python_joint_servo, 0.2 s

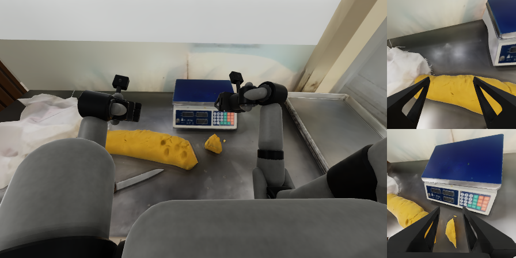R joints -1 -5 -2 -129 21 88 5, 575 -74 180, 65 38 -66, 23 -93 -30, 47. L joints 5 26 15 -143 17 85 -3, 529 306 188, 73 13 -67, -2 -98 -21, 89. Torso joints 697. Base. Camera 62 57 578, 69 -3 -73, -2 -100 2
right.servo_j([-0.014, -0.094, -0.042, -2.258, 0.375, 1.529, 0.082])
right.gripper.move(0.047)
left.servo_j([0.086, 0.459, 0.267, -2.504, 0.297, 1.491, -0.045])
left.gripper.move(0.089)
torso.move(0.697)
base.move(0.000, 0.000, 0.000)

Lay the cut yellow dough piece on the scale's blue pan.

right.servo_j([0.066, -0.007, -0.057, -2.338, 0.409, 1.531, 0.038])
right.gripper.move(0.062)
